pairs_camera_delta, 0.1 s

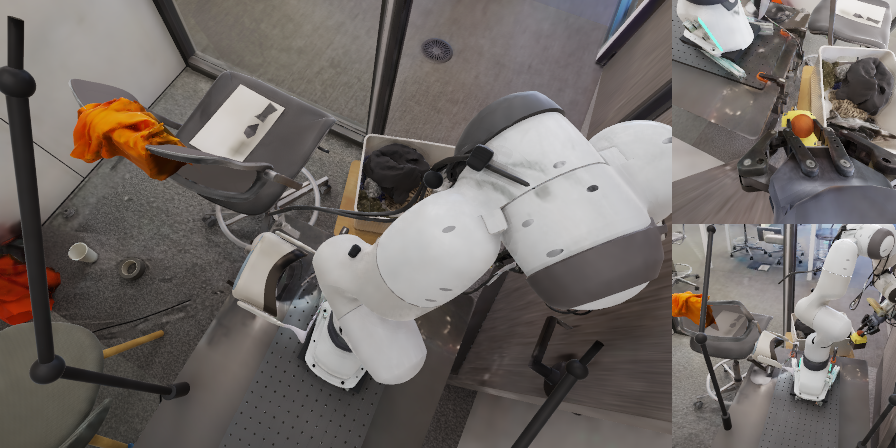R 378 67 895, -61 22 76, 9 -94 34, 41. Camera 1165, 0 -36 -93

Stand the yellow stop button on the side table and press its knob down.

position x=+10 y=-3 z=+48 rotation rx=+0.3 ry=+1.8 rz=+8.3 grip=-40
